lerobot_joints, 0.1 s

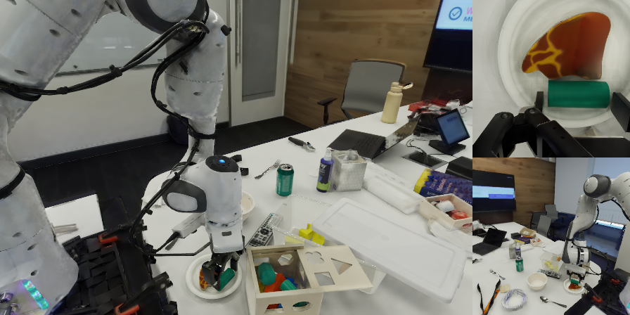R joints -7 45 8 -142 42 189 23, 383 -47 27, 0 0 -100, 92 38 0, 71. Camera 137 -514 651, 46 76 -45, 86 -51 0
{"j1.pos": -7.1, "j2.pos": 45.5, "j3.pos": 7.6, "j4.pos": -142.0, "j5.pos": 42.3, "j6.pos": 189.3, "j7.pos": 23.0, "grip.pos": 80}

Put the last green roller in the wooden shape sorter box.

{"j1.pos": -8.4, "j2.pos": 46.6, "j3.pos": 8.6, "j4.pos": -141.2, "j5.pos": 42.1, "j6.pos": 190.0, "j7.pos": 23.1, "grip.pos": 33}
